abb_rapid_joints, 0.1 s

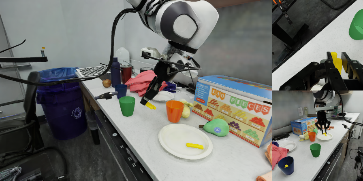R joints -4 16 -8 -106 23 97 35, 522 -12 129, -29 43 -85, 82 57 0, 23. Camera 178 -342 357, 63 69 -37, 73 -68 -1
MoveAbsJ [-4.4,15.8,-7.9,-106.3,22.7,97.2,35.3], vmax, fine, tool0;
g_MoveTo 22.6;

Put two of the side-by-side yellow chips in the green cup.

MoveAbsJ [-4.7,21.0,-6.3,-99.1,27.3,90.4,36.8], vmax, fine, tool0;
g_MoveTo 0.0;
